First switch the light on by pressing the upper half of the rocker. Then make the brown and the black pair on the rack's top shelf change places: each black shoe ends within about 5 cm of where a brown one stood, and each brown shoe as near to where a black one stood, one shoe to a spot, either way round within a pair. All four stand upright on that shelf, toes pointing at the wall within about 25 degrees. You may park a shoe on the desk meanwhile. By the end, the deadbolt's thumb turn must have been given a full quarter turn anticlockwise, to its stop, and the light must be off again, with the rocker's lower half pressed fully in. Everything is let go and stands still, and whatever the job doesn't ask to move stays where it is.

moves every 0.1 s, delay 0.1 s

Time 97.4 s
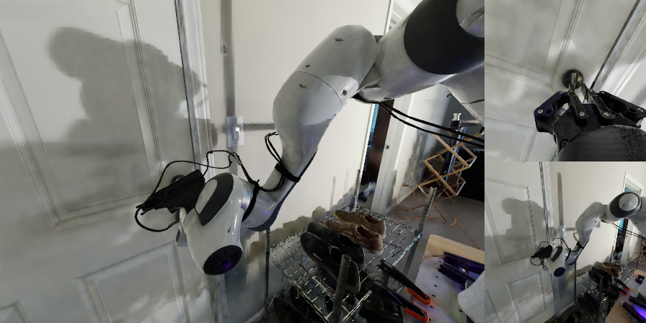C515 R445562376449500586581466548025e569484321

R489499509
R489502508
R489503508
R489503508
R489503508499499497500
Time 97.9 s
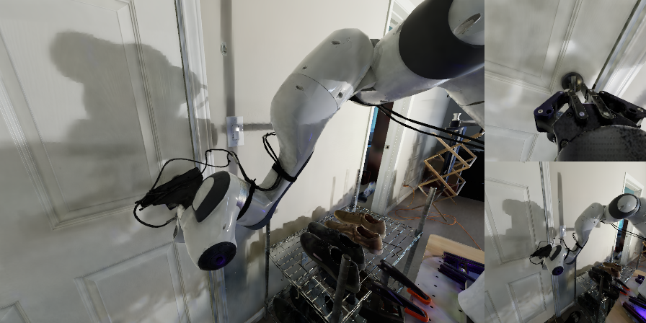C515 R444561379450499586582468547025e569485321

R489502507499499497500
R490503506499499497500
R491503504499499496500
R492504503499498496500
R492504503499498496500
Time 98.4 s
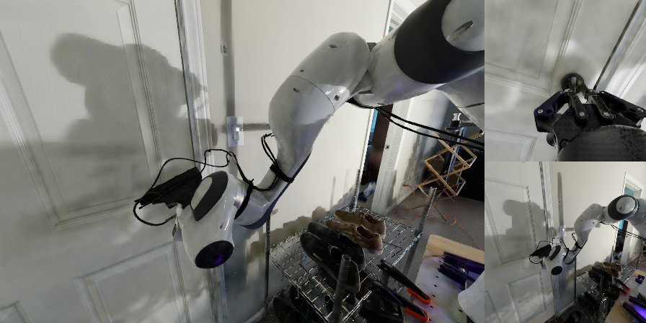C515 R443561380450498587582468546025e568486322

R492503502499498497500
R493502503499499497500
R495501502
R497501501
R499501502
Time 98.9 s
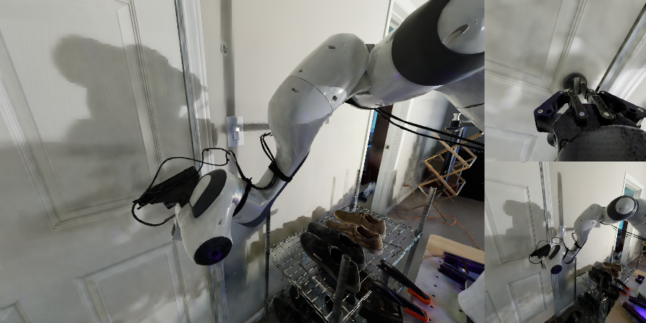C515 R441562380449500586581465548025e568487322

R500501502
R500500502
R500500502
R501500502
R501500502500500500475
R501500502500500500475
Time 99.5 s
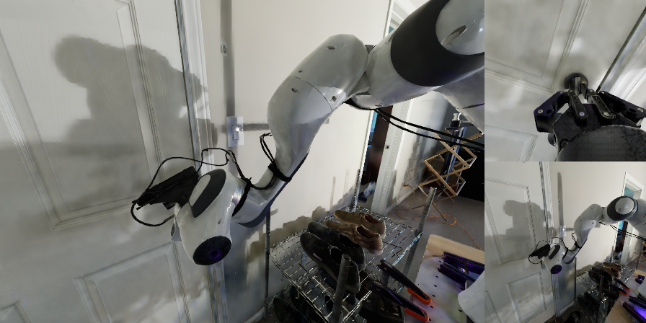C515 R441562380449501586581465548018e568487322

R501499503500500500478
R502499500500500500487
R502499500500499500488
R502499500500499500488
R502499500500499500488
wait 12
R502499500505499492490
R500499502511499483490
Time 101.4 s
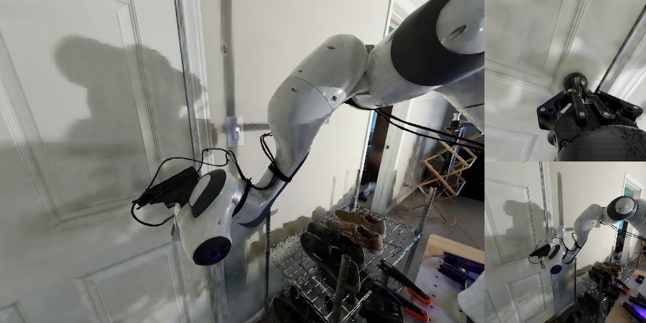C515 R442562380450501586580464547012e568487322

R499499503518499470490
R499499504523499462490
R499499504527499456490
R497499505528499453490
R497500506529499451490
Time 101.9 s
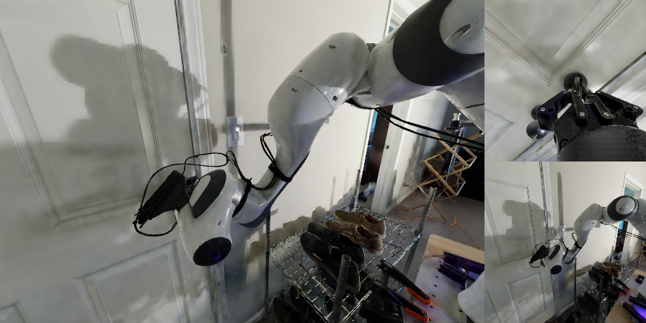C515 R442562380450500587554422531012e568487321

R496500506529499450490
R495500508528499450490
R494501508528499451490
R494501509525499455490e496502487
R494502508523499459490e496502487
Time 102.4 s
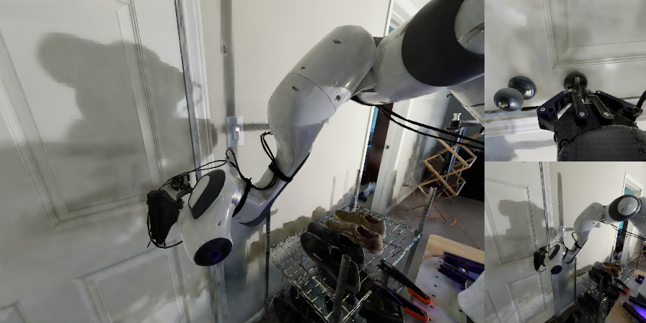C515 R442561381450498587497400497012e567486317

R494502508519499466490
R494503509515499471490
R493503510512499477490
R493503511509498481490
R493503511507498485490
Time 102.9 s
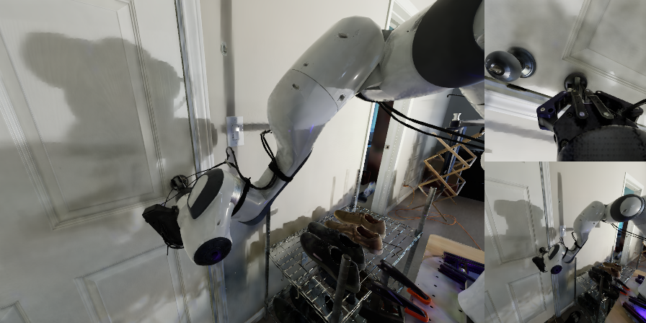C515 R442561380450498587466408479013e567486314

R494503510505498489490e496505496
R493503511505498489490e496505496
R493503511503498492490
R500500500500500500490
hold
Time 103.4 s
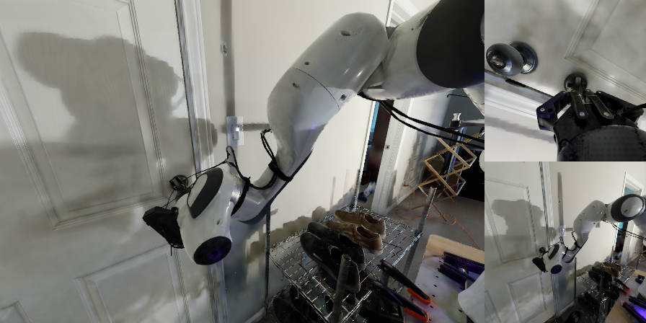C515 R442561380450499587462410477014e566486313

R501500500
hold
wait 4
R501500500500500500516
R501500500500500500516
R501500500500500500516
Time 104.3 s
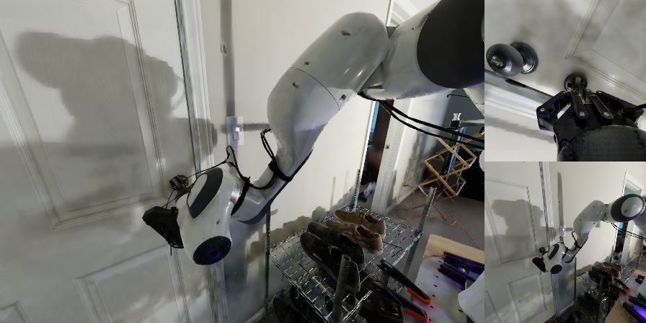C515 R442561381450499587462410477022e566486313

R501499499501500500508
R501498498
R501498498
R501499498
R501500498
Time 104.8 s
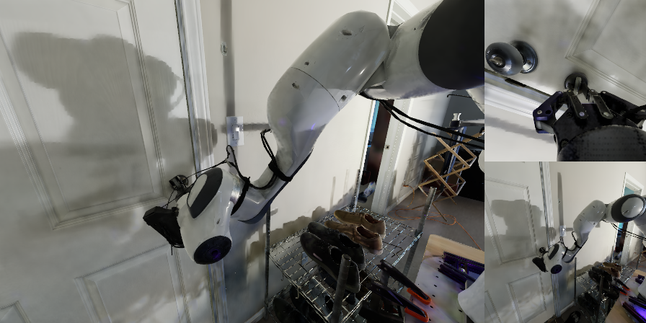C515 R442561381450499587462411477030e566486312

hold
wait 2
R508499492499500502500
R514498485498500503500
R528492477494501507500
R542483472491503511500
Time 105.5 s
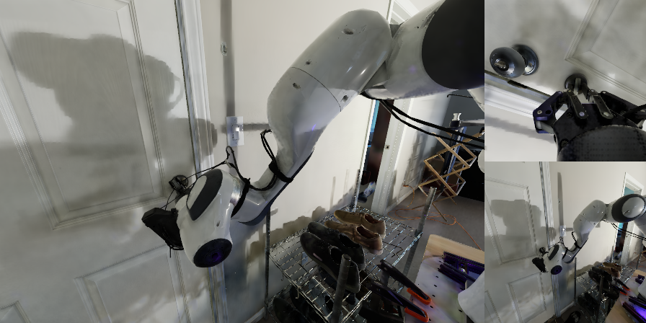C515 R443563378450500587464409479030e568483311

R558470476484505520500
R570460481479506527500
R579452495473507534491
R584448507469508539491
R585449520465508543486
